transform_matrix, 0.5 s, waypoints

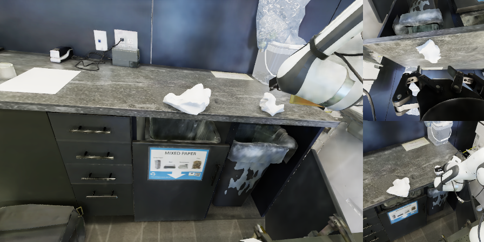R 624 -90 119, 74 -14 -65, 16 99 -2, 88. Camera 11 394 344, 83 -14 -54, -9 -99 12
matrix: -0.649 0.163 0.744 0.624 0.089 0.986 -0.139 -0.090 -0.756 -0.024 -0.654 0.119; gripper: 0.088

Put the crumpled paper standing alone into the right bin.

matrix: -0.682 0.094 0.725 0.684 0.032 0.995 -0.099 -0.094 -0.731 -0.045 -0.681 0.051
